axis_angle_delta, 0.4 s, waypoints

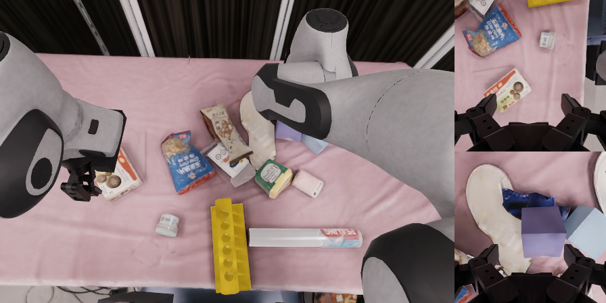R 566 -135 128, 0 1 -100, -17 -99 -1, 85. L 327 253 296, -1 1 -100, -100 1 1, 85. Camera 164 4 845, 36 2 -93, 7 -100 1

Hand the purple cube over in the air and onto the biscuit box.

right position: 1.8 -1.9 0.4; rotation: 0.08 0.00 1.00 5.2; gripper: 8.5
